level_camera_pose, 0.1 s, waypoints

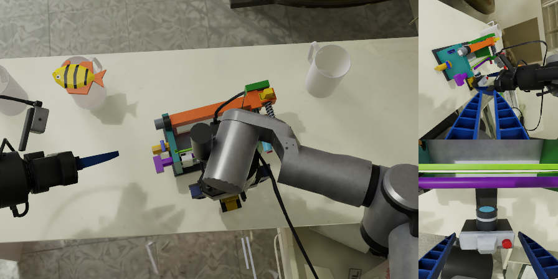R 43 1043 194, 1 100 -1, 96 -1 26, 100. L -180 885 225, 86 40 32, 46 -87 -17, 17. Camera 1125, 0 96 28, 100 0 0
R511761299501600499596499526100 L455721306586540532546413483017

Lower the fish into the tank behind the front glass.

R511757299500600499597500526102 L446730316578524558533406493016
